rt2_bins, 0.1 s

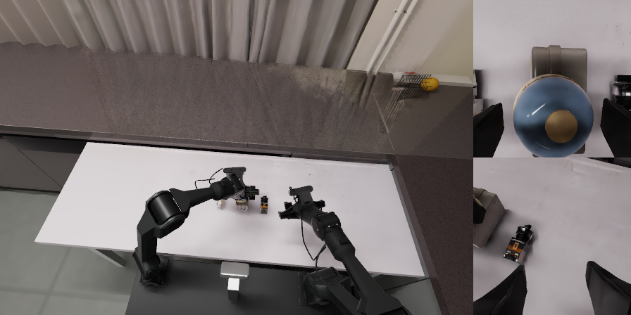R 242 -192 175, 62 24 -75, 36 -93 1, 47. L 305 2 78, 31 -13 -94, 0 -99 13, 82. Camera -164 -8 1015, 57 4 -82, 9 -100 2

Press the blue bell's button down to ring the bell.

0 128 128 128 128 128 128 134 128 128 136 131 128 128 74
